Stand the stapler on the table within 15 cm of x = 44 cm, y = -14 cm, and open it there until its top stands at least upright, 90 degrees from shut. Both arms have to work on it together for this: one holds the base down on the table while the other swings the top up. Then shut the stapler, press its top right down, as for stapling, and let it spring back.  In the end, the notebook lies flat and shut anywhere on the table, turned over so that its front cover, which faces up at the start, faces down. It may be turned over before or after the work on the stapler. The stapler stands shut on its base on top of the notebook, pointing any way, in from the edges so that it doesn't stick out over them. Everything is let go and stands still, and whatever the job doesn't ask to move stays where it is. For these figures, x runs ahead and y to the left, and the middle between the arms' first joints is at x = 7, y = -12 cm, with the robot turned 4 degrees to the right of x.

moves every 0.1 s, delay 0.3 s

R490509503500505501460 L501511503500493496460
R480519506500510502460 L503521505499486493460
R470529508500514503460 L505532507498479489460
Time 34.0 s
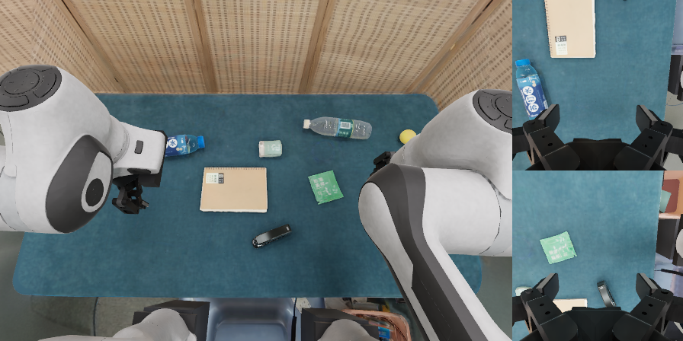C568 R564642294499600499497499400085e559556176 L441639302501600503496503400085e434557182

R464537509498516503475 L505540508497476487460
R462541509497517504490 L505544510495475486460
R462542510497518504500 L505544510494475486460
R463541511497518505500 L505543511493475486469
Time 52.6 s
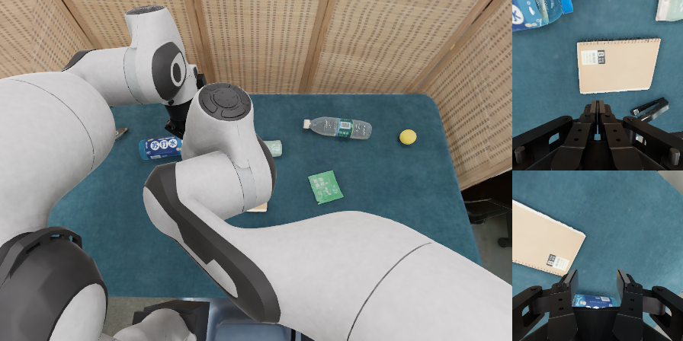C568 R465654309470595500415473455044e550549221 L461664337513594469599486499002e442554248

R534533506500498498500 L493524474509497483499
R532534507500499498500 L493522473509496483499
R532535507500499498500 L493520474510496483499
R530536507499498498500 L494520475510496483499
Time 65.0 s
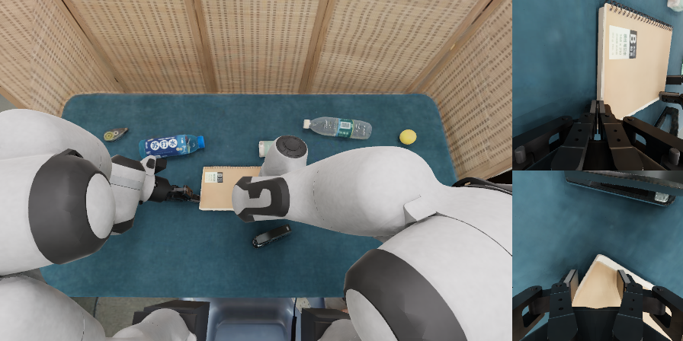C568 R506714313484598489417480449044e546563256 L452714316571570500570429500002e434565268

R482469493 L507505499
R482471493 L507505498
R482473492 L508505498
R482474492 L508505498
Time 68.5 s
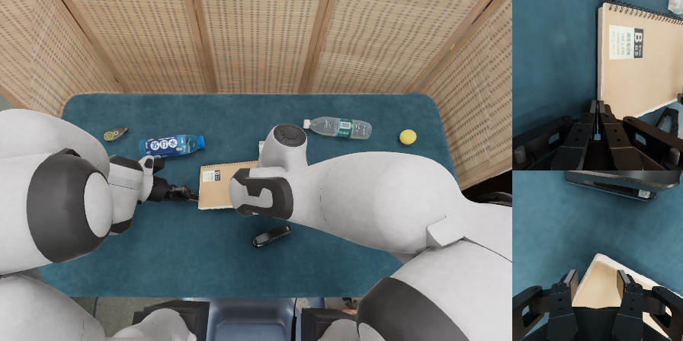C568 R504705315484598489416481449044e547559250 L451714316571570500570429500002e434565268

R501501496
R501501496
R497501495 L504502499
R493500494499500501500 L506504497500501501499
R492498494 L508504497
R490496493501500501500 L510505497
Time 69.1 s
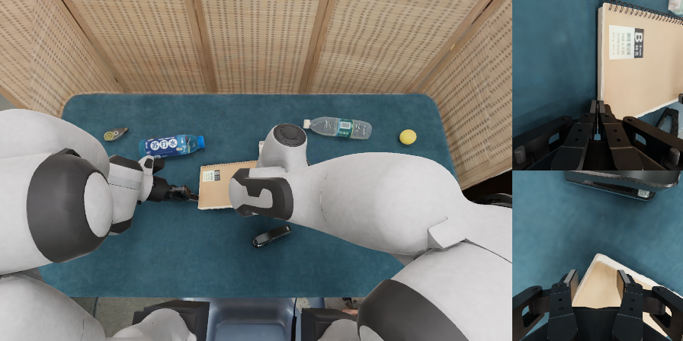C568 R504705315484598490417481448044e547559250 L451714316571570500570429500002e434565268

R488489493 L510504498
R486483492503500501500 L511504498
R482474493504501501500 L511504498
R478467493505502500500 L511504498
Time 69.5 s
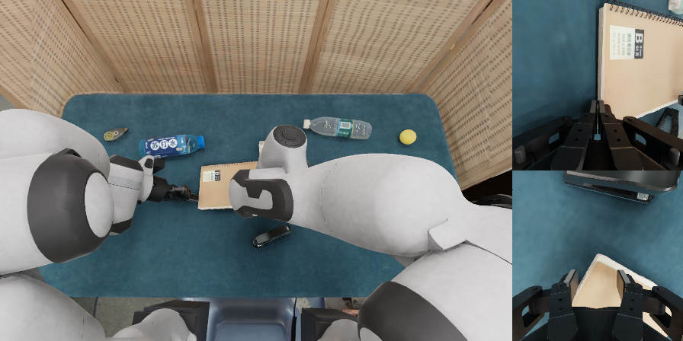C568 R504705314484598489417481448044e547558249 L451714316571570500570429500002e434565268

R473462493505502499500 L511504497
R470460493505502497500 L511504497
R466462493505501494500 L511505496
R464465494505501492500 L512505495
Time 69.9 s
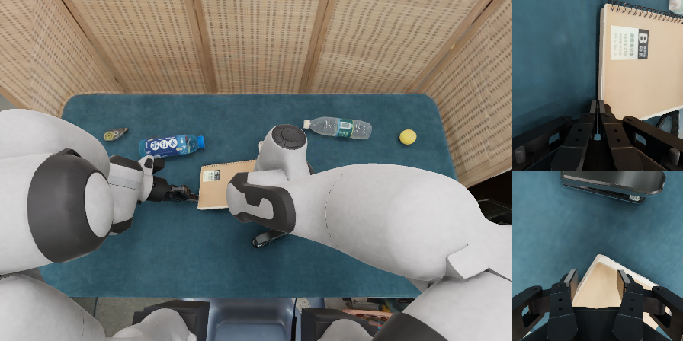C568 R502698314484598493417483447044e548556243 L451714317571571501571429500002e434565268

R461469496503501490500 L512505494
R460472499501502489500 L512505494
R457476503500502488500 L512506493
R456480505500502488500 L512505493
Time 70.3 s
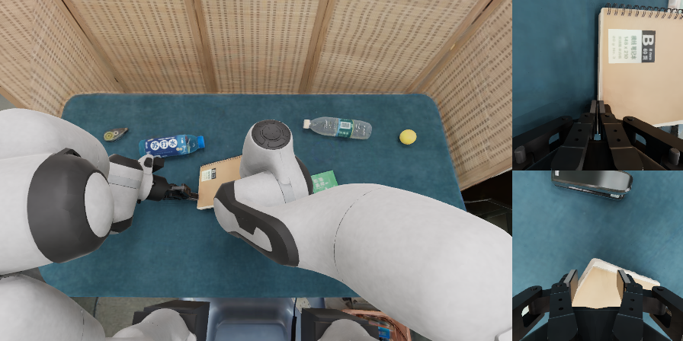C568 R496686312489599499416490447044e549552234 L451714318571571501571429500002e434565268

R456484507500501488500 L512505493
R456489508500502488500 L512505493
R456494511500502491500 L510505493
R456498514500503494500 L508505493
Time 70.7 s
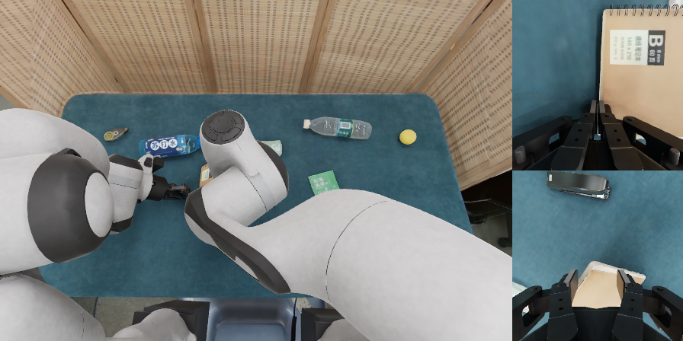C568 R486675310501600499416501446044e547551230 L451714318571571501571429500002e434565268

R456501516499503504500 L507505494
R456503516499503512500 L506505494
R463507514499503517500 L498494502498502503499
R469510512498502518500 L490484510497503506499
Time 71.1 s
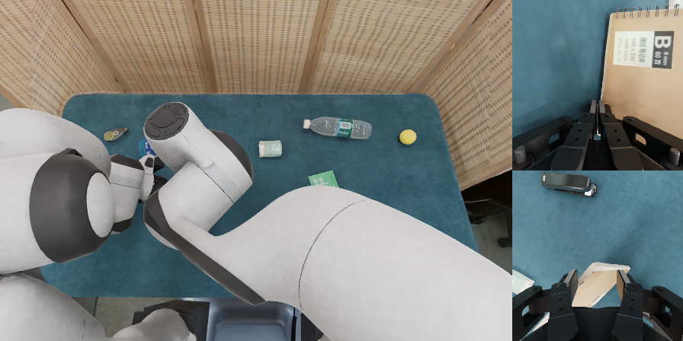C568 R473667308508600500416507446044e544552231 L451714317571571501571429500002e434565268

R477512510498502517500 L483476516496503508499
R485514509498502516500 L478464522495503512499
R491515508498502516500 L474455524495503515499
R497516506498502515500 L474450522496503516499
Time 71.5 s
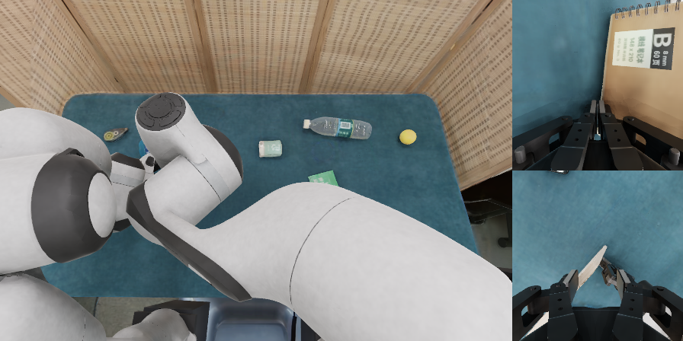C568 R461663310492600501416493446044e543553232 L451714318570572498572430501002e434565268

R503516505499502511500 L479445519496503516540
R508515504499502507500 L483444515496503517540
R508512504499502504500 L487445512496503516540
R508509504 L490444510496503516540
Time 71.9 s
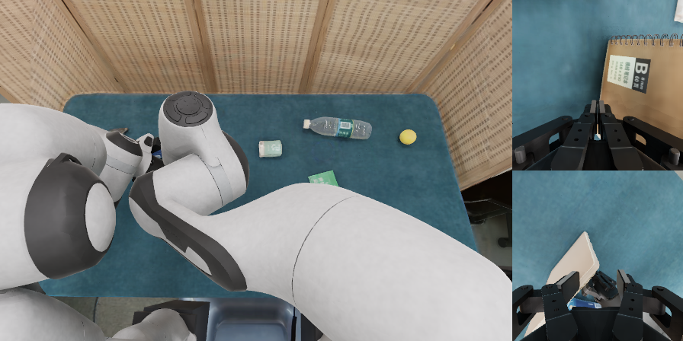C568 R456662311474597500418478447044e544553232 L446705326560579490580440502002e436562264

R507507505 L492443508495503516539
R507505507 L491444507495502515527
R507504508 L491443508495502515515
R506504507 L490443508495502516500
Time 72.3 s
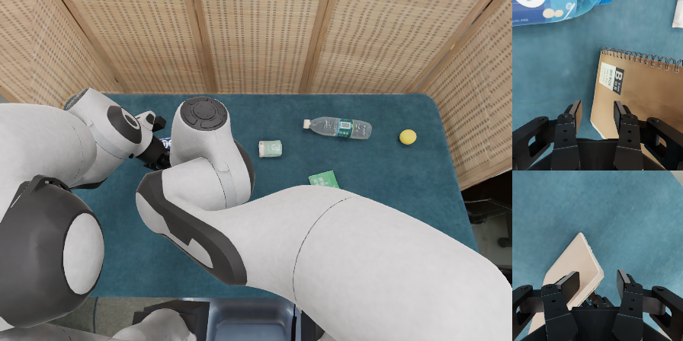C568 R456665311470595498419474447044e544553233 L444692331546587483589454502043e437557256

R504503505 L489444508495503516500
R501502502 L494445508495503517500
R498501500 L499445508495503517500
R498501500 L502449507495502517500
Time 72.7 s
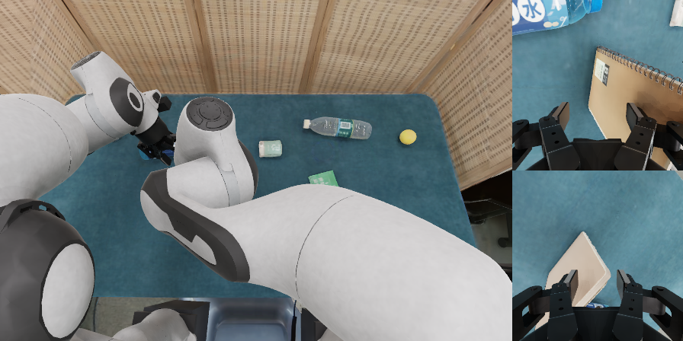C568 R458665312469595499419474448044e544553233 L445678335533591476594467501064e438554251

R498501500 L513458504498501513500
L521467502500501509500
L524475499501500506500
L521493496501500504500
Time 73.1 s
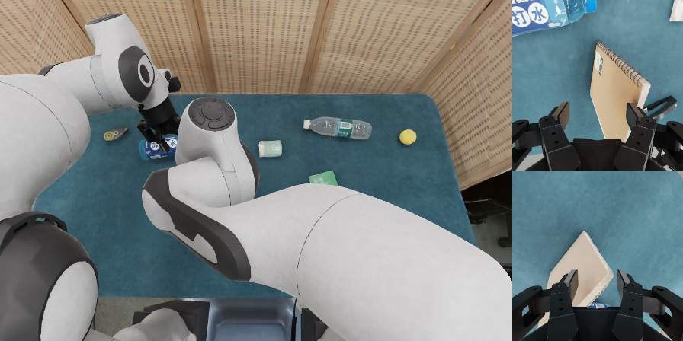C568 R458666312469595500419474448044e544553233 L449665338519593469598480500064e440554249

L517509496501499504500
L510517497502499503500
L501520500502498503484
L493518502503498502484
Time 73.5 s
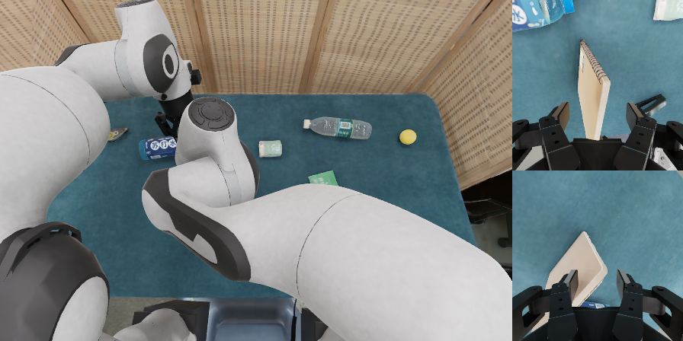C568 R458666312469595500419473448044e544553233 L460661338515593467599484498064e442554249

R501488501 L489509503503498501470
R503478501 L489501504503498501484
R503474501 L489495504504498500486
R504477500 L490492504504498500465
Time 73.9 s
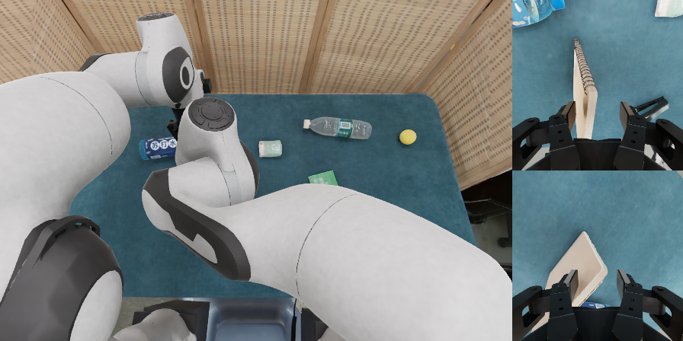C568 R458666312469595500419473448044e544553233 L464668337512593466599486498049e444555251

R505481499 L490492504504498500466
R505487498 L490492503504498500467
R504489498 L491493503504498500480
R500490496 L497493500503498499487
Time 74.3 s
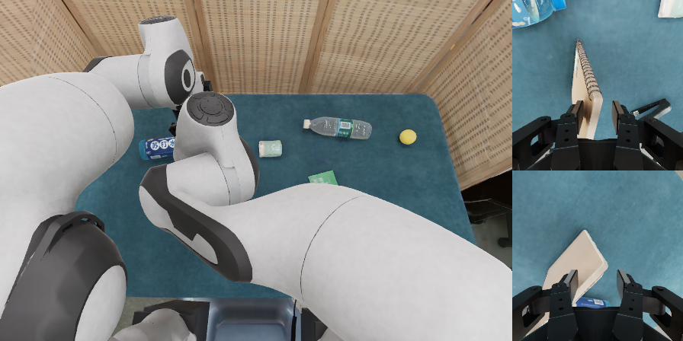C568 R457662313469595500419473448044e545552232 L463669337512593466599486498027e444556252

R498491493 L501493498502499499490
R498492493 L501494497502500499491
R497493494 L501495498502500499491
R497495496 L500497500501499500491
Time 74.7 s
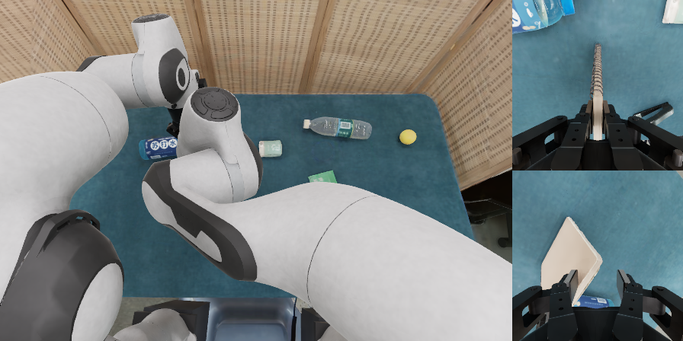C568 R459661314469595500418473449044e546552231 L461669338512594467599487499009e444555252

R497497497
R497499498 L501501502
R498500499 L501502502
L502502502
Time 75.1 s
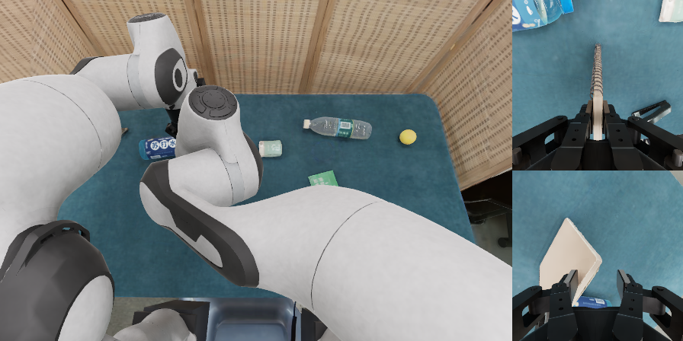C568 R459660313469595499419473448044e546551230 L461667337513594469599486499009e443554250

R503495497 L502499503
R506491495 L502496503
R509488493 L501494503
R511487493 L501493503
R513489494 L500492502
R517494496 L496491501
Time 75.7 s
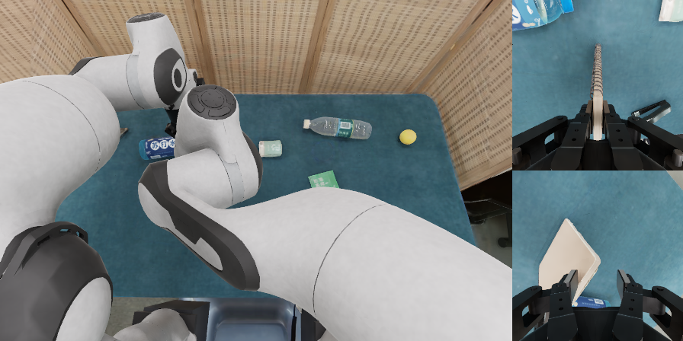C568 R459658312469595499419473448044e546551229 L461667337513594469599486499009e442554249

R520498498 L493491500
R522500499 L491491499
R522500499 L491490498
R521502501 L491491498
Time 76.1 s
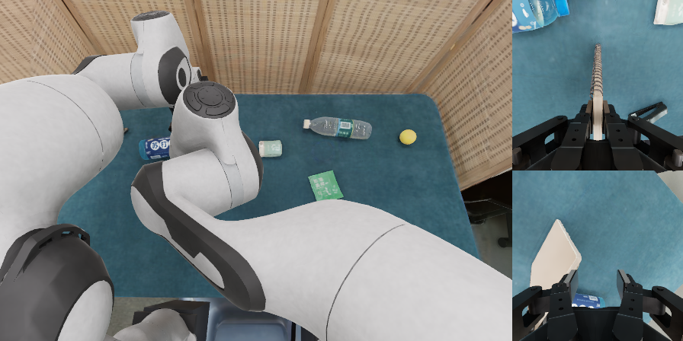C568 R458653309468595499420473447044e548550225 L463666338513594470599486500009e443554249

R520503503 L491492498
R519505504 L491493497
R518506505 L491494497
R518507505 L491495497
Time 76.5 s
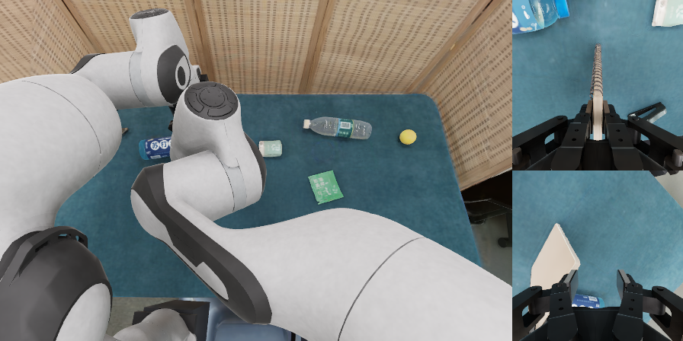C568 R459651308468595499420473447044e549550223 L463665338513595471599486500009e443554249

R518507506 L491495497
R516505505 L492496498
R510503503 L494498499
R504500501 L496499499
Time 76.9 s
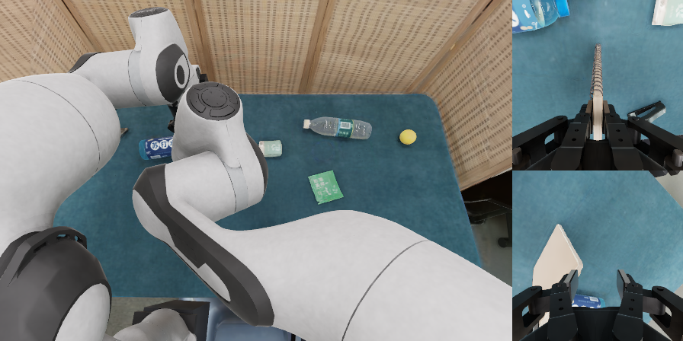C568 R461652308469595499419473448044e549549222 L463664338514594470599486500009e442554249

L498501499
R498499499
R498500499
R498501499
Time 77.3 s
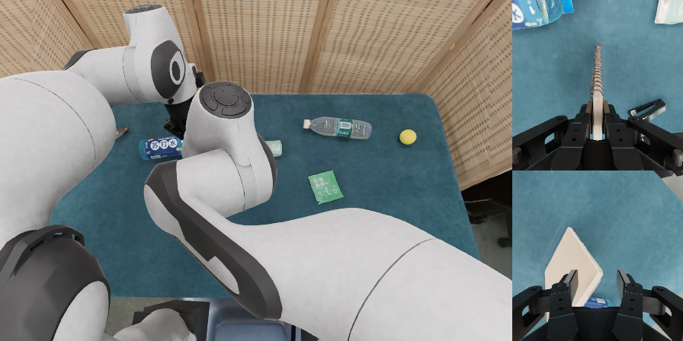C568 R464653309469595499418473449044e550549222 L461663338514594469599486501009e442554249

R498501499
R498501499
R498501500
R498501500
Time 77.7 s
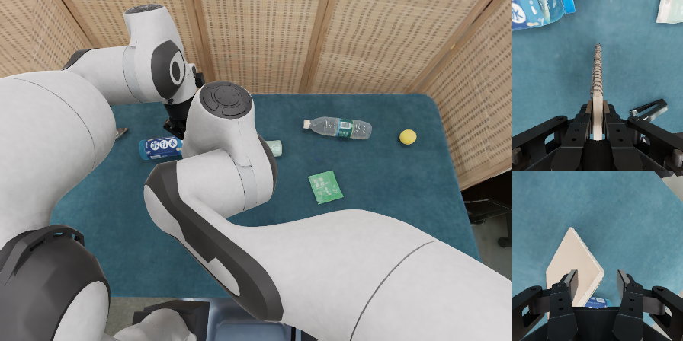C568 R464653309469595500419473448044e550549221 L461663338513594469599487500009e442554249

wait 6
R510501501502495498528 L496501486500500494491
R521501501504490495528 L493501471500500488491
R522500501504491495527 L493500471501499487491
R532499502505489493515 L492500464502498483491
R539497502506487491500 L493500461503497480491
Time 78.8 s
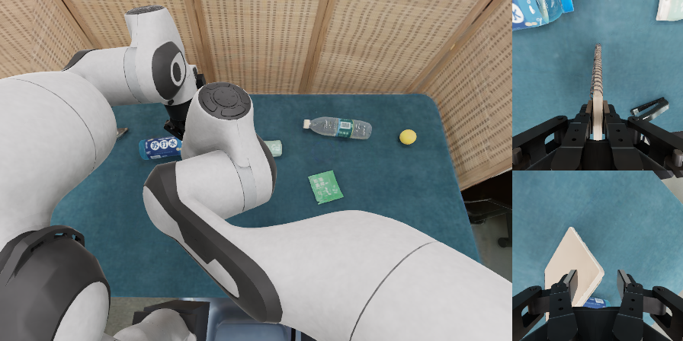C568 R464653309469595499420474446051e550549221 L461664336513594468599486498009e442554248

R535496501506489492500 L497500468503496482491
R538496501506489491500 L497503466503495481491
R540496500506487490500 L497505464503495480491
R535497500505489491500 L499504471503496483491
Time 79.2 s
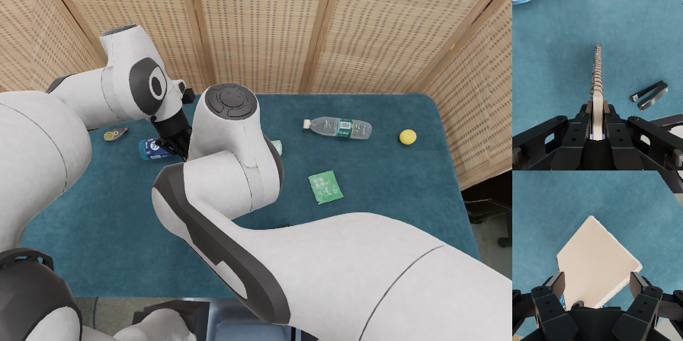C568 R470654309473596500426479437072e551549220 L457665326524591465596473496009e438551242

R537497501505488491500 L497508469503495483491
R539497501505487491500 L497510468503495482491
R536497501505489491500 L499509473503495483491
R538497501505488491500 L497512471503495483491
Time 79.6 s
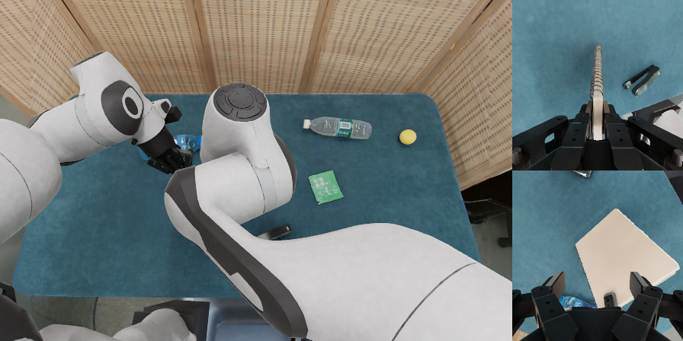C568 R477654309479598501432486428072e553548217 L454668315538586465591459497009e435550236

R539497501505487490500 L497514470503494482491
R536496500504488491500 L498513474503494483491
R540497500504487490500 L500511484503494488491
R544497500504486489500 L502509495503495492491
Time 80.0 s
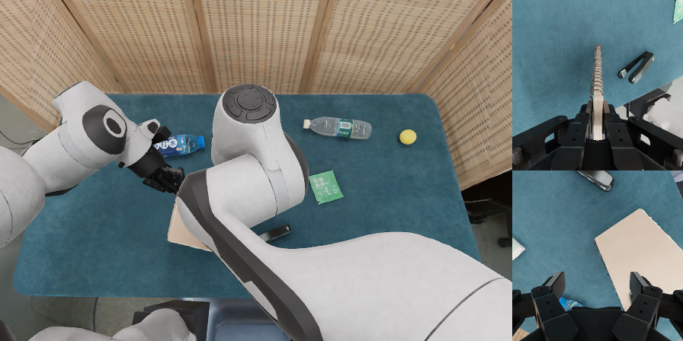C568 R485654309484599503441492420072e554548214 L452673305550579464584446497009e432549233

R547500497504484488500 L504506504503495495491
R548502495504483488500 L505506509502495497491
R544508489504482487500 L505506510502495498514
R539512484504482487500 L505506509502495498513
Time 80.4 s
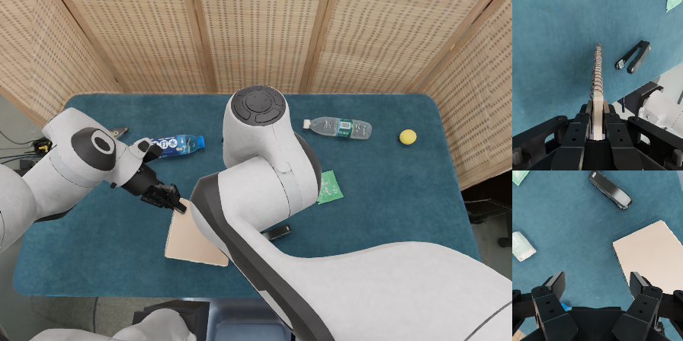C568 R493654309491599504452499412072e556548211 L450677297557574464578438497009e431549233

R530517478504482487500 L500511509502495497529
R522520476504482488500 L496515508501495497522
R512522475504482488500 L487525508501495496524
R505522475504481488500 L479534508501495496513
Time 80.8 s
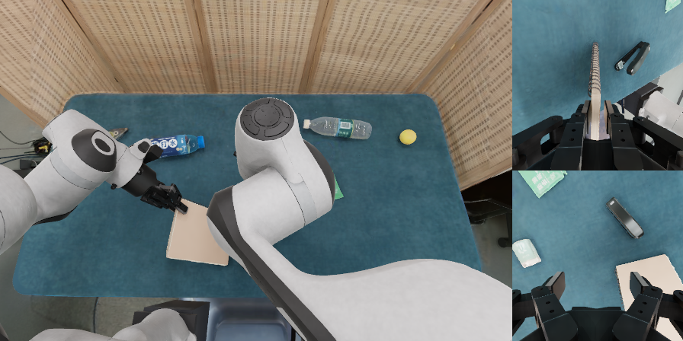C568 R504658305500600504469504405072e557548207 L451677297558574465578437497020e431549233

R502522476503481488500 L475543508501495496516
R501522478503481488500 L474547509500495496508
R501522480502481488500 L476550511500496497509
R500524482502481488500 L477552513500496498500
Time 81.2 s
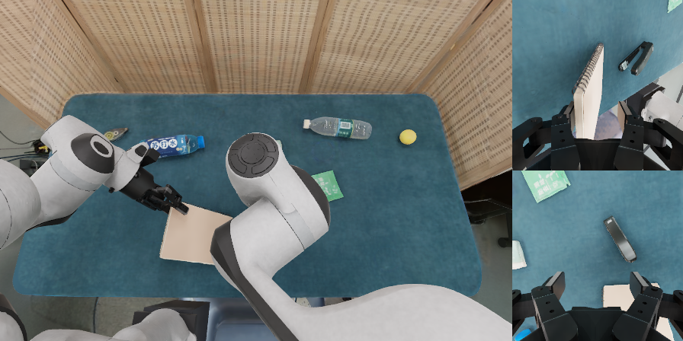C568 R506666297509599506486507401072e557548205 L447682297560573466576436496046e431550237

R500518489502486491500 L484541514500496499500
R499521492501486491500 L486543513500496499500
R499525493500486491500 L488545513500496499500
R499522496500489493500 L490536513501496499500
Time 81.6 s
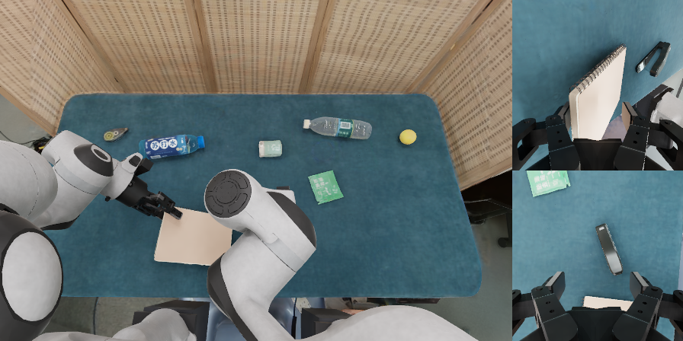C568 R505672289518598509505508400072e556548204 L441694296562571466575434497055e432554249

R497527495499487492500 L493533512501496499500
R497530495498486490500 L495528513501496499500
R497535496498484489500 L491521513501496499500
R496537496497484490500 L486515513502495500500
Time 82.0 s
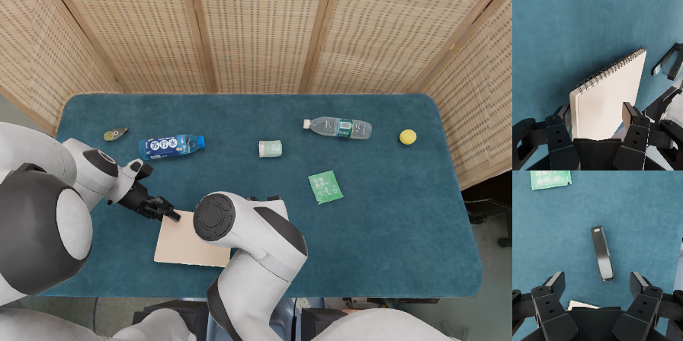C568 R505677285524596511517507402072e554548206 L437704296562571465575434497056e433559260

R495530500498489492500 L486511513502495500500
R495527503499494495500 L486506512502495499500
R494522507501497497500 L487503511502496499500
R494519509 L487502509501496499500
